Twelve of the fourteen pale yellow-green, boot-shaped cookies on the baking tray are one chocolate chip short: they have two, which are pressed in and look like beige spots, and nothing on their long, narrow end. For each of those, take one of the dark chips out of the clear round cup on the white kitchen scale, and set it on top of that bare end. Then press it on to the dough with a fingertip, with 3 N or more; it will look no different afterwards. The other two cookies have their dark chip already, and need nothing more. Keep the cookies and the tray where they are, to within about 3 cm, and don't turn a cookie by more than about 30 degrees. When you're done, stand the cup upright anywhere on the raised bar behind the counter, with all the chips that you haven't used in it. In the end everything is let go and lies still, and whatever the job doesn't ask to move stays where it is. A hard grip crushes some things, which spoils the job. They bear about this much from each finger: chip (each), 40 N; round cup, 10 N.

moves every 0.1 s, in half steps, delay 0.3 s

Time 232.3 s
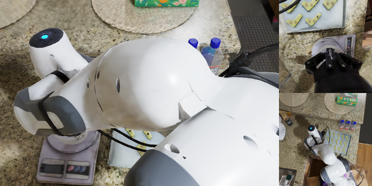C553 R462694360506600498478500402013e524568282

R496504497494502501500
R494504499
R494504501
R495504503
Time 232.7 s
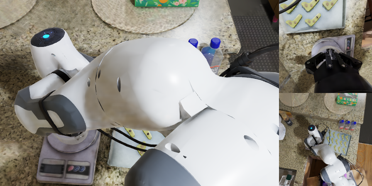C553 R463694360506600497478498402013e524568282

R495504503
hold
hold
hold
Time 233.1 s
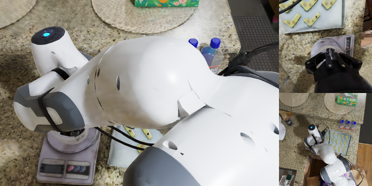C553 R462695360506600495478496403013e524569283

hold
hold
R502500498500500500488
R502500498500500500488
R502500498500500500490
